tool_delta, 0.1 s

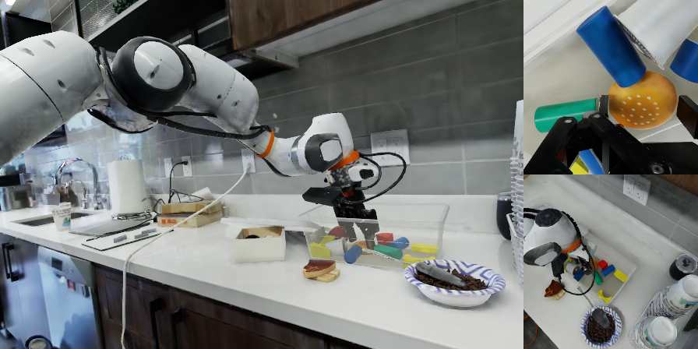R 239 252 787, 20 98 7, -36 0 93, 68. Camera 279, -1 6 100, 100 10 0

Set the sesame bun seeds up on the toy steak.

R497500502500500500508
